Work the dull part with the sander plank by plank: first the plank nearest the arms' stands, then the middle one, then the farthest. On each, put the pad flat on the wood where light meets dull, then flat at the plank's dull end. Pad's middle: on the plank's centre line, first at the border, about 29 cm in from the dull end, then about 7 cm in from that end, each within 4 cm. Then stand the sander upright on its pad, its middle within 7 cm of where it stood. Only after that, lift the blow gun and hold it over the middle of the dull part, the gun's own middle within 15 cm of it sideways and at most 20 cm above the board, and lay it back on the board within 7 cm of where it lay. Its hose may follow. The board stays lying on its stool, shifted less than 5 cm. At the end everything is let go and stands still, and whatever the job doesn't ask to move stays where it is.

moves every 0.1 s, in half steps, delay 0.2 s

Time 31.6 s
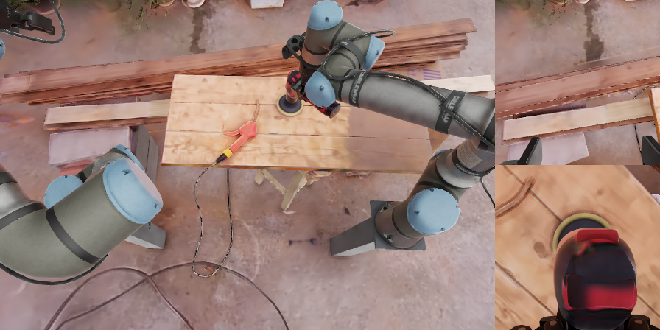C568 R545719400500600500572500569042 L363655404503587549600500494088

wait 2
R500504500
R500506500
R500504500
R500504500
R500504500
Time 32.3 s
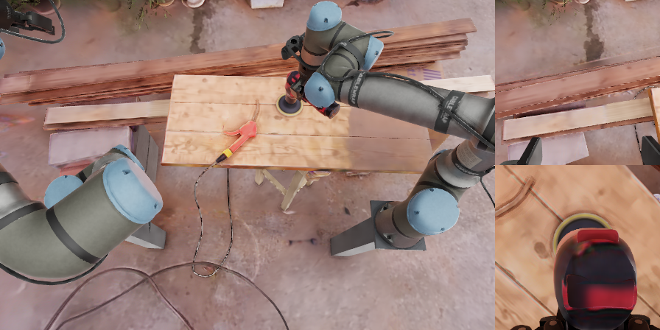C568 R544719400500600499572500569042 L363655404503587549600500494088

R500504500
R502504500
R502506500
R500504500
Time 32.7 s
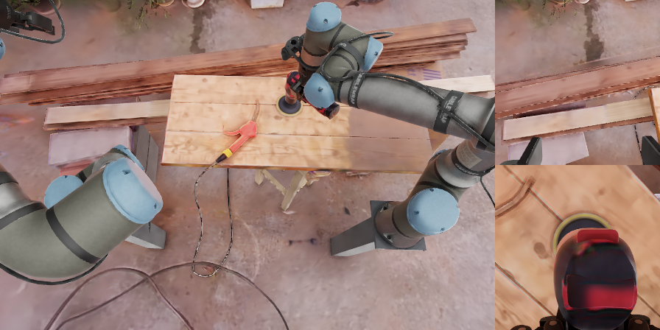C568 R544720400500600499572500569042 L363655404503587549600500494088

R502506498
R500500500
hold
R500498500
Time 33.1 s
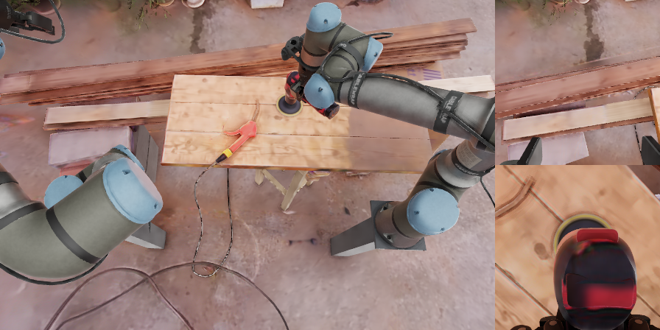C568 R544720400500600500572500569042 L363655404503587549600500494088

hold
hold
R500498500500500500518
R500498500500500500518
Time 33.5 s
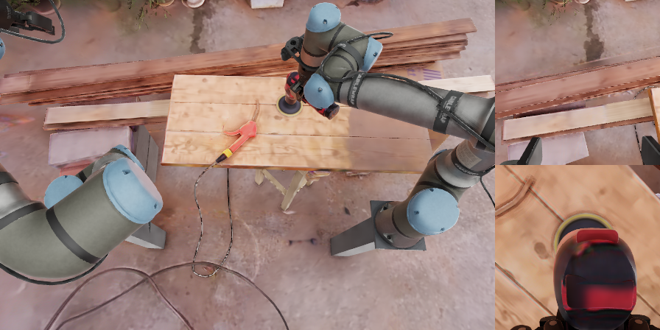C568 R544720400500600499572500569042 L363655404503587549600500494088

R500498500500500500518
R500498500500500500514
R500456500
R500414500
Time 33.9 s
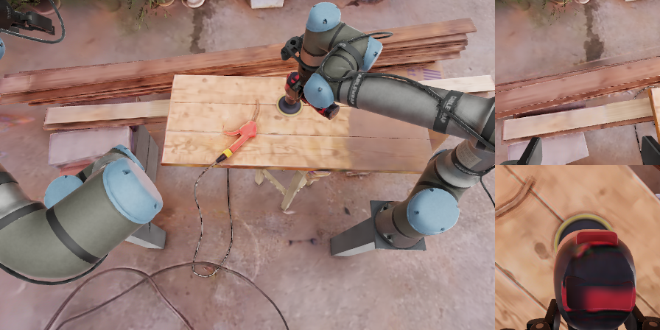C568 R544720400500600499572500569059 L363655404503587549600500494088

R500384500
R502386500
R468404479
R434420457
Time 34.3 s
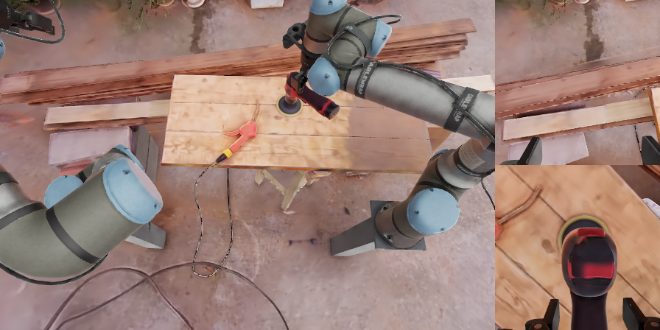C568 R544705400500600499572500569060 L363655404503587549600500494088

R441460460
R477484483
R502504498
R502504500
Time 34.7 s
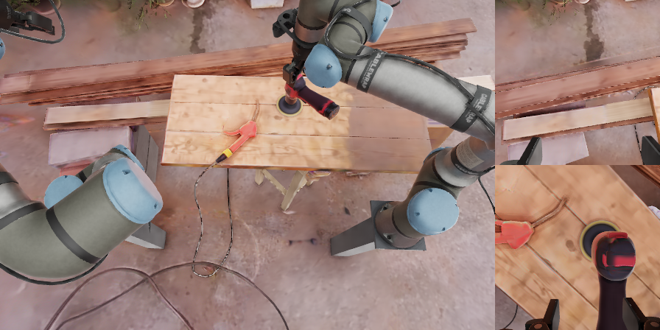C568 R536692395500600500572500569060 L363655404503587549600500494088

hold
R500504500
R494506499500504500500
R487512495500510500500
R477518493500518500500
R469524491500522500500
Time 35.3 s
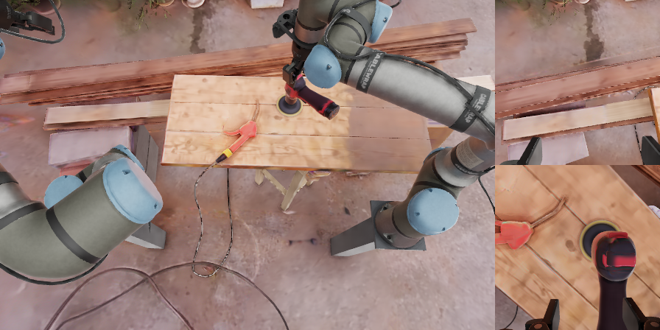C568 R535693395500600500573500568060 L363655404503587549600500494088

R463528490500528500500
R458534487502532500500
R453538481502536498500
R449542479500538498500
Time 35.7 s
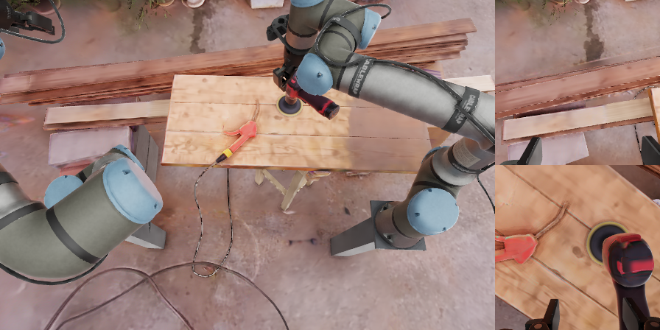C568 R529697393500600500583500556060 L363655404503587549600500494088

R446544476500542498500
R444546475500544500500
R443548471500546500500
R443550469500548500500
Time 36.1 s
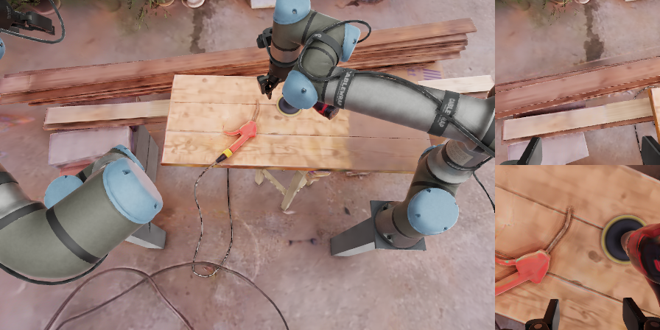C568 R520704389500600501594499534060 L363655404503587549600500494088

R442552465500550500500
R443552463500550500500
R445554461500548500500
R448554458500548500500
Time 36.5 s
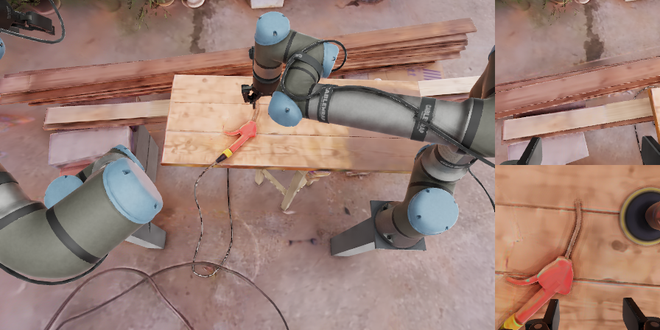C568 R509713383500600501600500503060 L363655404503587549600500494088

R452552459500548500500
R454550459500546500500
R458548460500544500500
R460546458500542500500
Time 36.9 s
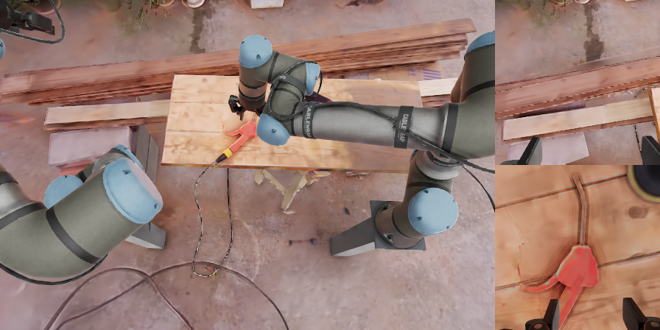C568 R500722376500600500596500473060 L363655404503587549600500494088

R465542462500538500500
R469538465500534500500
R474534470500530500500
R479530473500526500500
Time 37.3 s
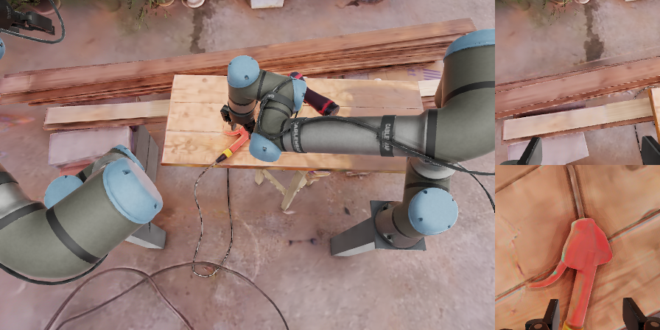C568 R493730369500600500586500449060 L363655404503587549600500494088

R484524478500522500500
R487518483498516500500
R492512490498510500500
R497506495
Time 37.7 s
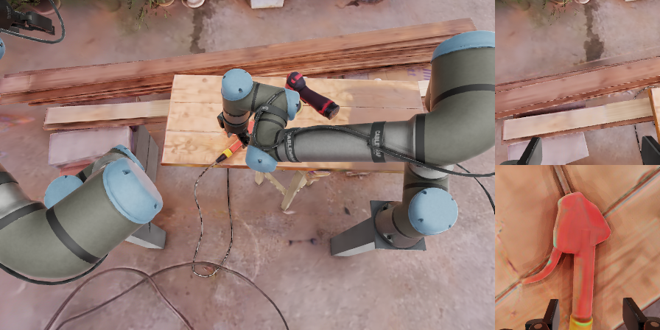C568 R489735364500600500576500436060 L363655404503587549600500494088

hold
hold
hold
hold
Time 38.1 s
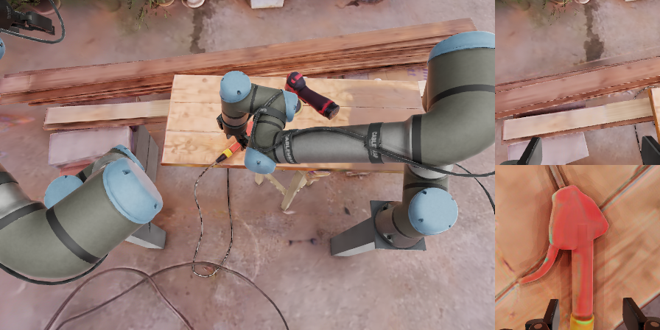C568 R488736363500600499575500433060 L363655404503587549600500494088

R499512504500498498488
R498524508500498498488
R497532512502498500488
R497522512
R500526508
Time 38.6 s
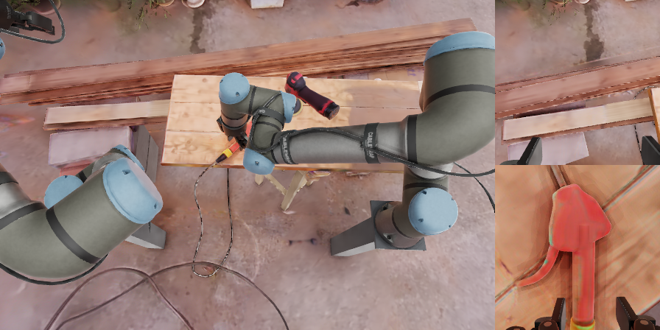C568 R488738364500600500575499434048 L363655404503587549600500494088

R499528504
R500534502
R502526502
R502516502500498498460
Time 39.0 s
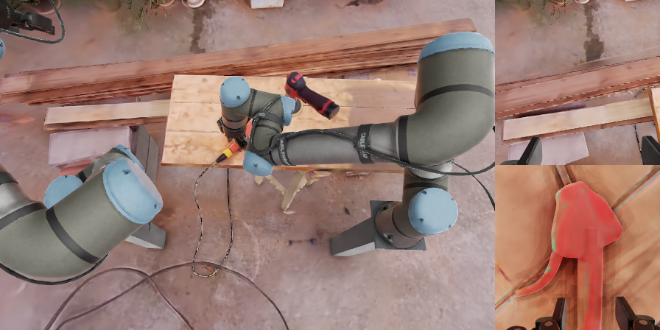C568 R487743365500600500575500434048 L363655404503587549600500494088

R502506502500498500460
R500502500500500500460
R500500500500500500468
R500498500500500500476
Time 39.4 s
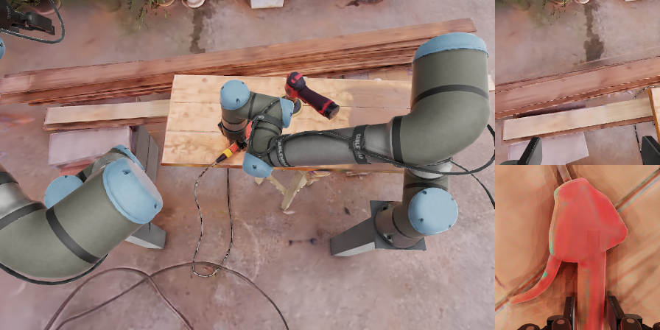C568 R488746365500600500576500435028 L363655404503587549600500494088

R500498500500500500476
R500472500500500500476
R500444500
R498402502
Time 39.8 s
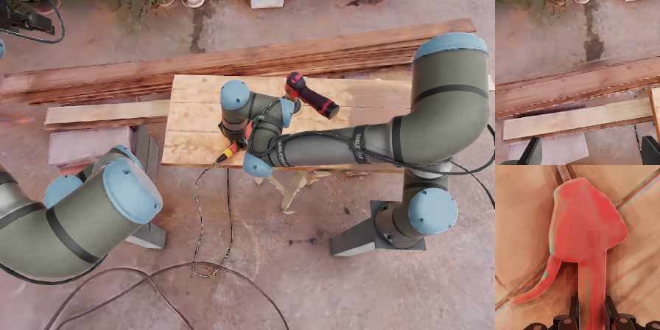C568 R488746365500600500576500435024 L363655404503587549600500494088

R498384502
R498370502
R500372500
R498370502
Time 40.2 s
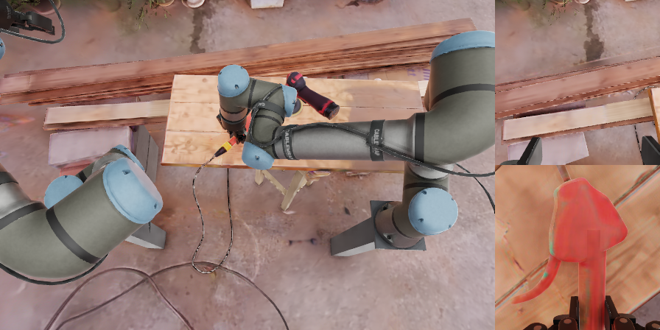C568 R488729365501600500576500435024 L363655404503587549600500494088

R500370500
R498370502
R500372500
R498390502
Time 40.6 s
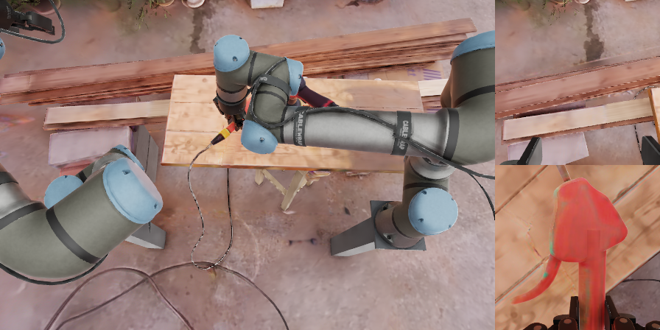C568 R488706365501600500576500435024 L363655404503587549600500494088

R500410500
R500450500
R500478500
hold
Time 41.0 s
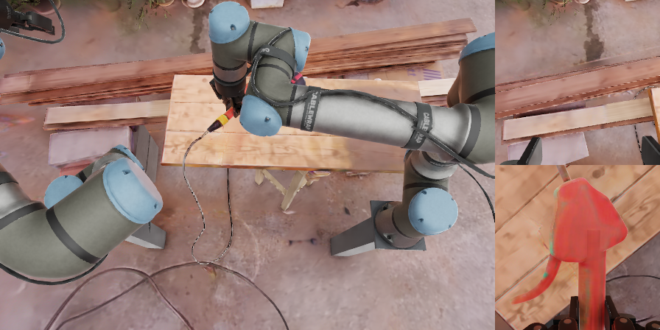C568 R488687365501600500576500435024 L363655404503587549600500494088

hold
R508498508
R537498529
R580498556500496500490
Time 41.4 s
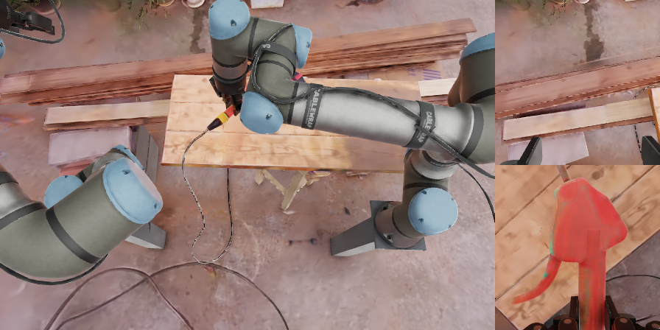C568 R488686365500600500576500435024 L363655404503587549600500494088

R626500581500494500490
R666502594500490500490
R700508595500490500490
R727514585500488500490
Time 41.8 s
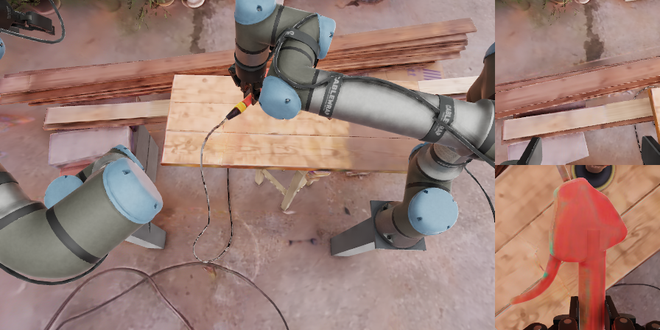C568 R504686376501600500577500437024 L363655404503587549600500494088

R747524568500488500490
R760532547500488500490
R762540520500488500490
R753548494500488500490
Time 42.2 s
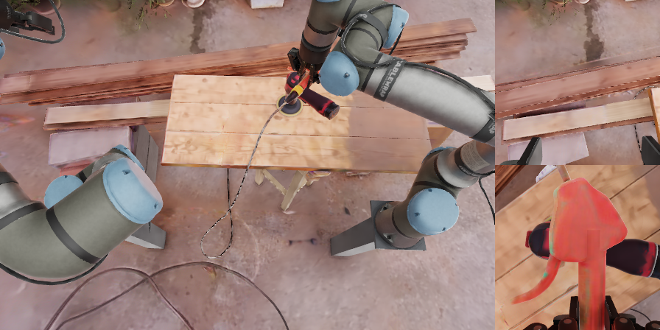C568 R546689391501600500582499443024 L363655404503587549600500494088

R736554470500488502490
R713560452500488502490
R685560440500488502490
R653556437500490500490
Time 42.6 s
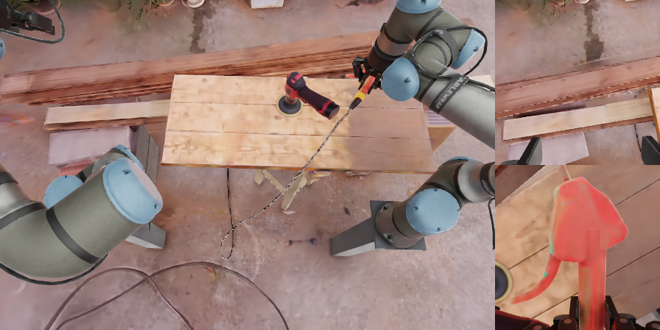C568 R592699389500600500586500449024 L363655404503587549600500494088

R620548440500492500490
R586538451
R552526470
R521512488
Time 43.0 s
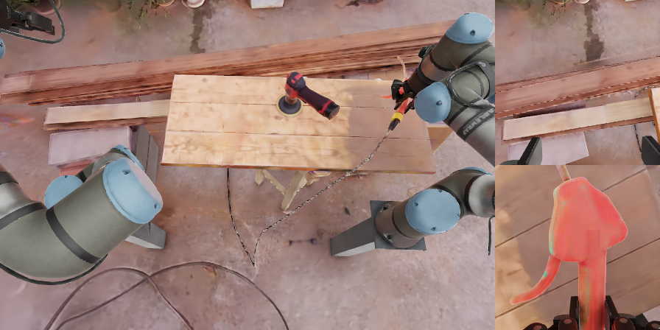C568 R619708378500600500589500454024 L363655404503587549600500494088

R505504497
hold
hold
hold
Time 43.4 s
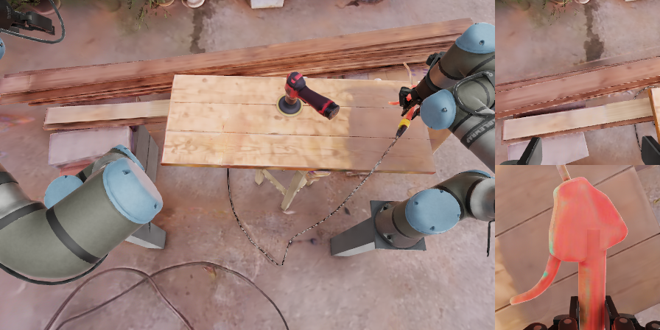C568 R623711375500600500589500455024 L363655404503587549600500494088

hold
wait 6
R493496505
R471486518
R441470536500502500490
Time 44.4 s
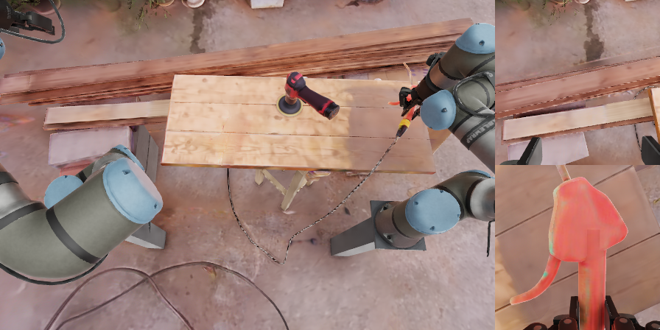C568 R623711375500600500589500455024 L363655404503587549600500494088

R405456553500506500490
R370446562500508500490
R336442565500510500490
R305440558500512500490
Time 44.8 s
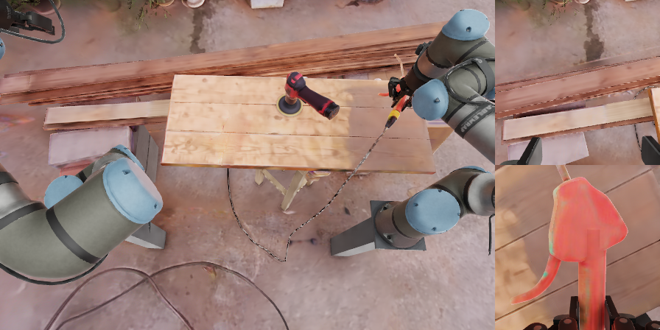C568 R611705382500600500588500453024 L363655404503587549600500494088

R280440544500512500490
R257444525500512500490
R244452499500512500490
R238462473500514500490
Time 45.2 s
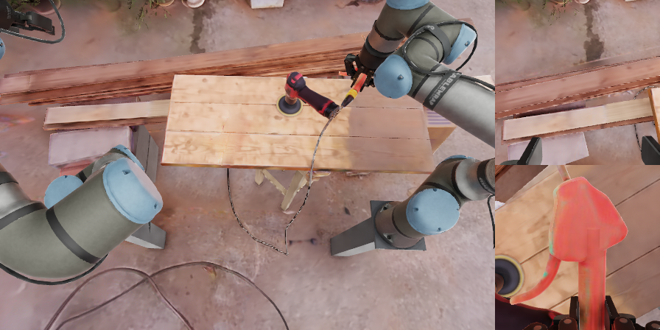C568 R575694392500600500585500447024 L363655404503587549600500494088

R241470447500514500490
R254478426500512500490
R276486410500510500490
R308492403500510500490
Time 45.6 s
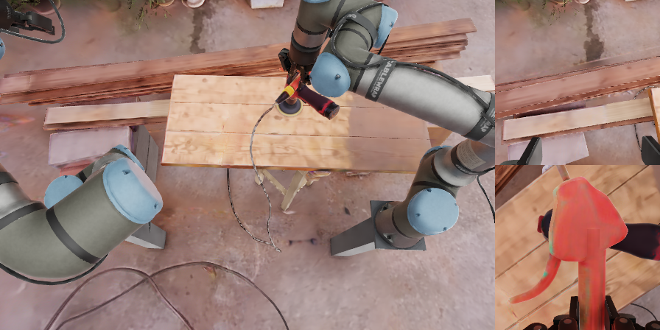C568 R528687386500600500580500440024 L363655404503587549600500494088

R344496409500508500490
R385498426500506500490
R429500452
R470502479
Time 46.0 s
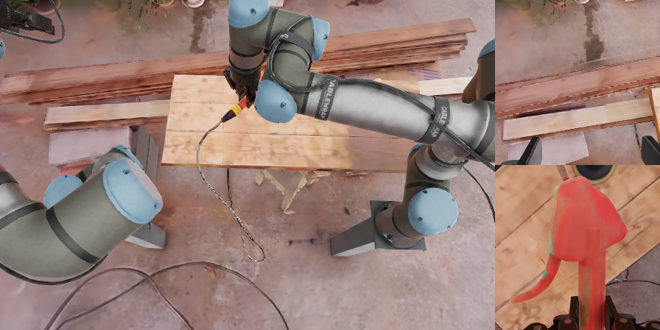C568 R494686370500600500576500435024 L363655404503587549600500494088

R491502494
R498500500
hold
hold
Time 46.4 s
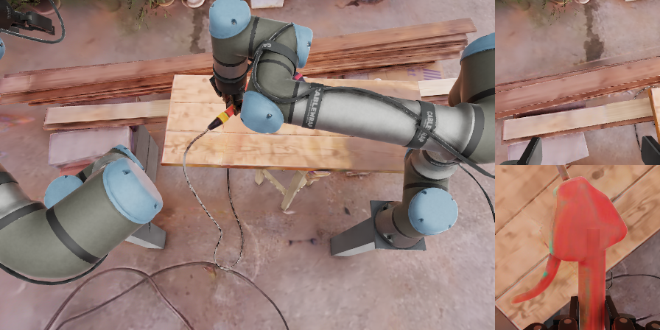C568 R488686365500600500576500435024 L363655404503587549600500494088

hold
R494516501
R485562505
R478624505
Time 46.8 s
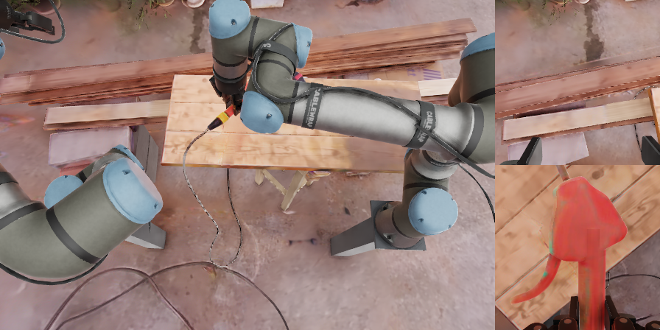C568 R487686365500600500576500435024 L363655404503587549600500494088

R478676505
R489704504
R504708499
R519692496
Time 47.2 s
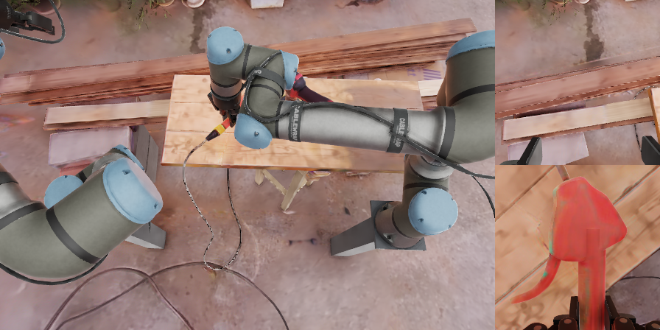C568 R484709366500600500576500435024 L363655404503587549600500494088

R528652494
R524598495
R513544497
R504512499
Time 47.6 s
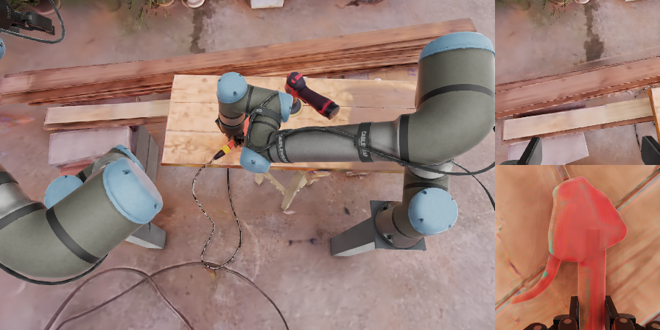C568 R487741365500600500576500435024 L363655404503587549600500494088

hold
hold
hold
R500504500
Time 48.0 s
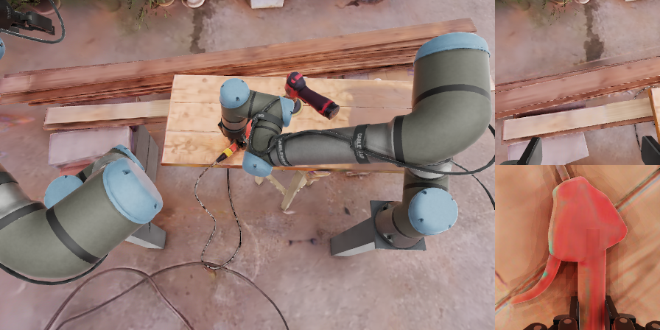C568 R488745365500600500576500435024 L363655404503587549600500494088

R500506500
R500506500500502500526
R500502500500502500526
R500500500500500500526
R500500500500500500520
R500460500500500500507
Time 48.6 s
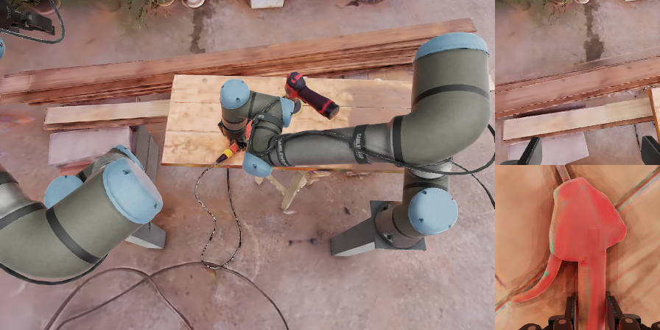C568 R488745365500600500575500434037 L363655404503587549600500494088

R500420500
R498388502
R498388502
R500428502
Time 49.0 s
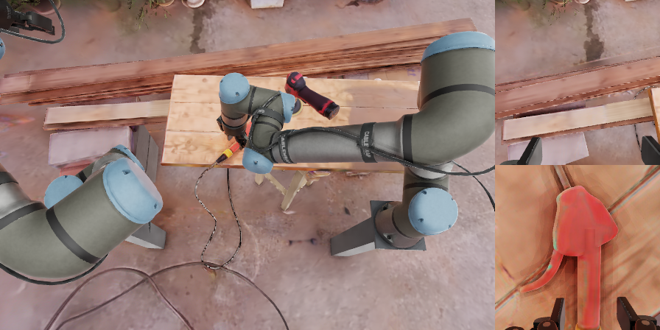C568 R488737365500600500575499434050 L363655404503587549600500494088

R500468500
hold
hold
hold
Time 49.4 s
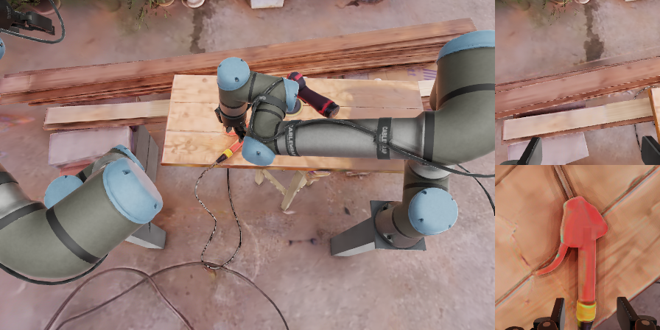C568 R488726365500600500575500434050 L363655404503587549600500494088

hold
hold
hold
hold
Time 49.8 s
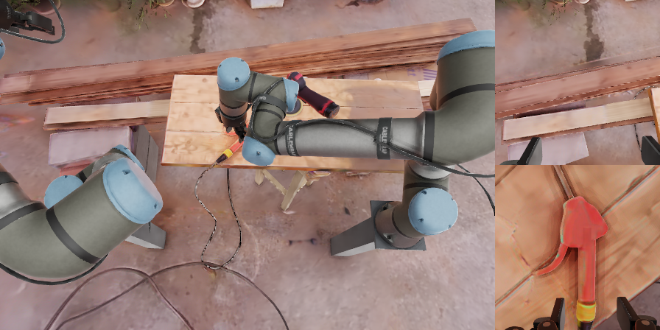C568 R488726365500600500575500434050 L363655404503587549600500494088

hold
hold
hold
hold
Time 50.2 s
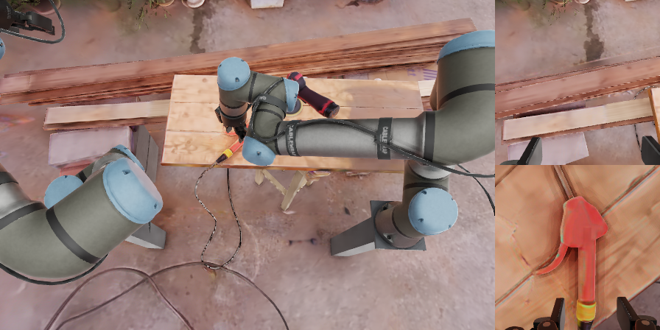C568 R488726365500600500575500434050 L363655404503587549600500494088

hold
hold
hold
hold
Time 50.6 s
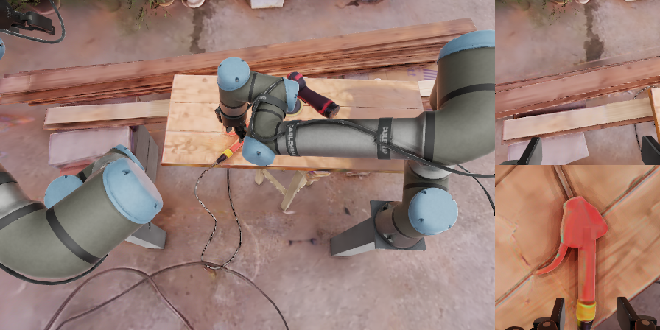C568 R488726365500600500575500434050 L363655404503587549600500494088

done
